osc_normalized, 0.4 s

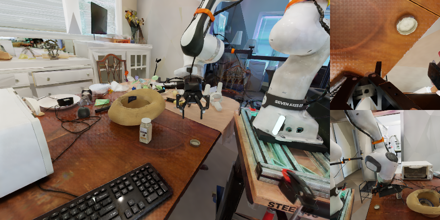R 311 51 125, -17 47 -87, -98 -18 9, 71. Camera 264 665 421, 24 -88 -41, -95 -30 8

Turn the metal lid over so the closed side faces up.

[-0.097, -0.122, -0.095, 0.247, 0.023, 0.033, -0.61]
